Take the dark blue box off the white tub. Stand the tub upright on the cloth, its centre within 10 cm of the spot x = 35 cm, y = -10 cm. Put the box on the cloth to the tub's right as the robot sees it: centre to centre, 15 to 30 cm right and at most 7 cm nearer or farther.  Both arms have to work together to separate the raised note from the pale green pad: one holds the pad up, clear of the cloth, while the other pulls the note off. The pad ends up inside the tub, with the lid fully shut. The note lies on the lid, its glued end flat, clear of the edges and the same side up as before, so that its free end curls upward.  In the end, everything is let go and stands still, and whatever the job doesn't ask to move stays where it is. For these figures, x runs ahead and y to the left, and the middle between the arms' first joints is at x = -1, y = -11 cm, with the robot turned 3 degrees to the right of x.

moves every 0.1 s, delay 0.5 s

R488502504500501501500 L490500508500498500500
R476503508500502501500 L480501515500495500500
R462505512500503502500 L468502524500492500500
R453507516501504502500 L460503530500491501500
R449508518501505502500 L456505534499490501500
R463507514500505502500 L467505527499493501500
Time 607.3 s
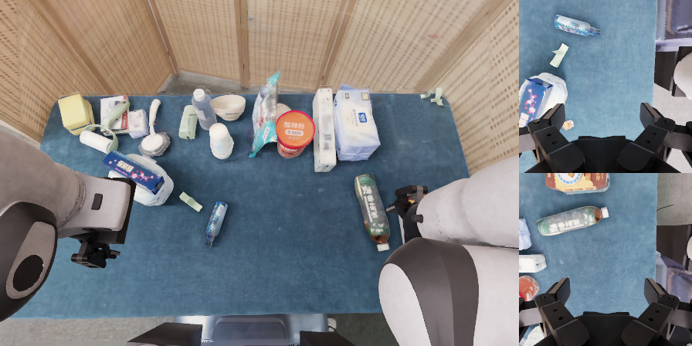C570 R560629272501600502494502400085e552548152 L433634276500600496497496400085e428547160

R463507514500505502500 L468505527499494501500
R462507515500505502500 L466505528499494502500
R456507517501505503500 L461504531499492502500
R463506515501504502500 L467504526499494502500
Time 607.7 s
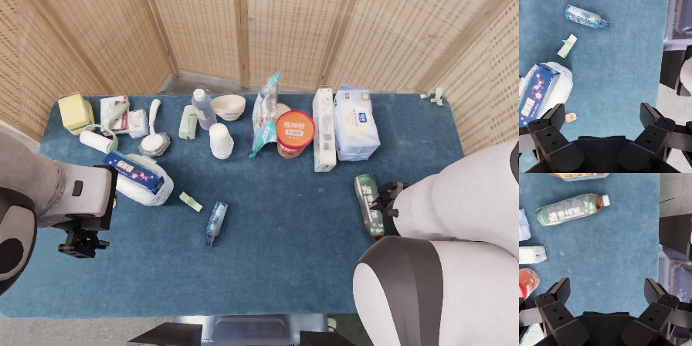C570 R551630274499600502492502400085e552547154 L425634281501600498505498400085e429546164

R461506515501505502500 L465504527499493502500
R459507516500505503500 L464505529499493502500
R453507517500506503500 L460505532499491502500
R462507514500505503500 L466505527499493501500
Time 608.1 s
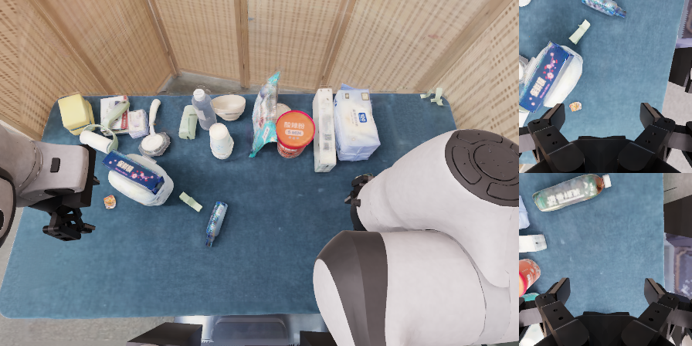C570 R541632277498600502489502401085e552545158 L417634287502600499512498401085e429543171

R460507515500505502500 L465505528499492501500
R459507516500505503500 L464505529499492502500
R453507517501505503500 L461505532499491502500
R461507514500504503500 L468505527499493501500
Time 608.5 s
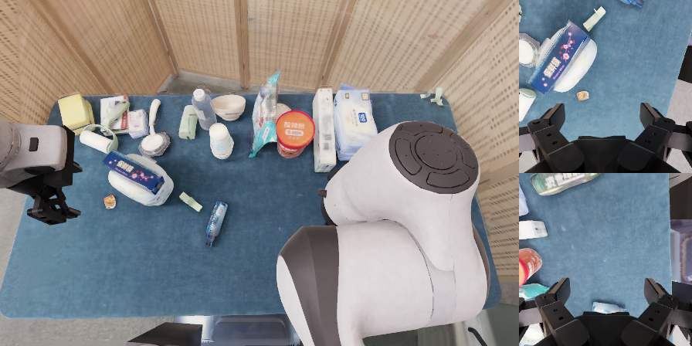C570 R529633281497600503485503401085e551543163 L407634295501600499520499402085e429541181

R459507514500504503500 L466506528499492501500
R458508515500505503500 L465506530499491501500
R453508517500506503500 L461505533499490501500
R461507514500505503500 L469505528499492500500
